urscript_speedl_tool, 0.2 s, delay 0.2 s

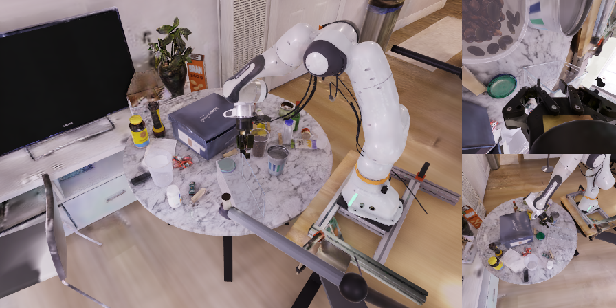R 59 947 946, 2 76 -65, 35 -62 -71, 52. Camera 1074, 0 70 71, 100 0 0

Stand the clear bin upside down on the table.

speedl(in_tool([-0.042, 0.005, -0.044, -0.02, 0.15, -0.21]), a=5)
rq_move(104)
